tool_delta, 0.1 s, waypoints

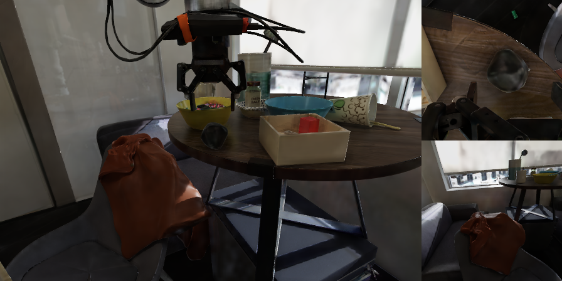R -2 124 500, 0 100 -1, -98 1 20, 86. Camera 209, -2 36 93, 100 5 0

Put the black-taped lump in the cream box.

R500500530500500500501
